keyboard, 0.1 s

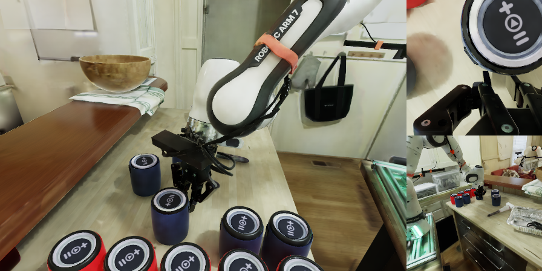R -26 397 405, -20 95 -23, -78 -2 63, 23. Camera 440, 2 45 89, 100 -4 0

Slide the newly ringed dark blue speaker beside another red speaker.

> a3 s4 x1
